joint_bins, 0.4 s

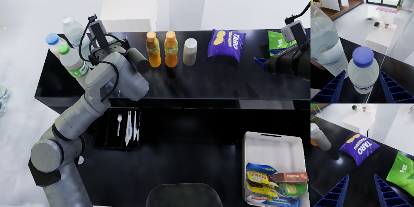R joints 12 -134 -31 -77 32 -54 66, 525 -325 526, 71 34 -62, 43 -90 0, 56. L joints -114 49 -65 -74 47 93 19, 621 197 530, 81 38 -45, 42 -91 0, 72. Camera 141 -10 1099, 39 7 -92, -4 -100 -9

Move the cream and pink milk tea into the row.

128 128 128 128 128 128 128 139 116 149 143 87 149 150 130 182
